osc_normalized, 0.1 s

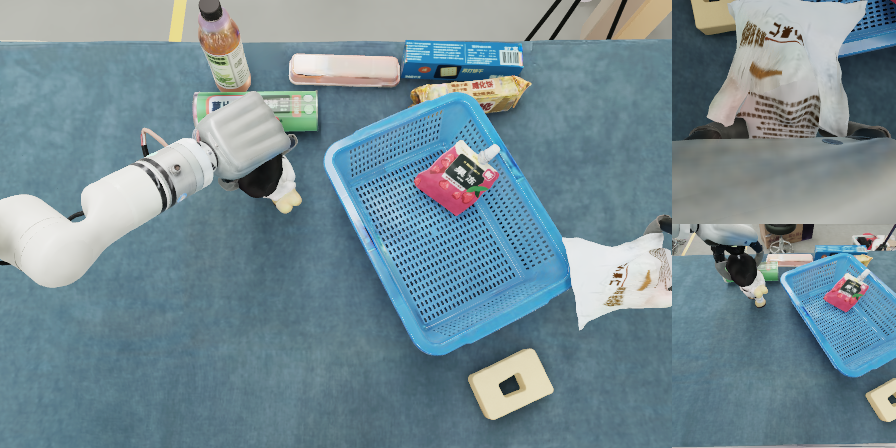R 299 -439 177, -5 28 -96, 97 24 2, 54, tips -12 90 127, -27 139 144, -30 80 95, -44 83 74, -59 83 63. L 440 94 169, -1 1 -100, 62 -78 -2, 64, tips -1 86 130, 13 144 148, 25 82 91, 38 85 75, 54 87 61. Camera 167 -4 841, 27 -2 -96, 0 -100 2

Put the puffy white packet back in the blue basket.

[0.004, 0.058, 0.001, -0.012, 0.008, 0.026, 0.92, 0.000, 0.000, 0.000, 0.000, 0.000, 0.000, 0.000, 0.000, 0.000, 0.000, 0.000, 0.000, 0.000, 0.000, 0.000, -0.022, -0.022, 0.054, 0.010, 0.009, -0.008, 0.64, 0.000, 0.000, 0.000, 0.000, 0.000, 0.000, 0.000, 0.000, 0.000, 0.000, 0.000, 0.000, 0.000, 0.000, 0.000]
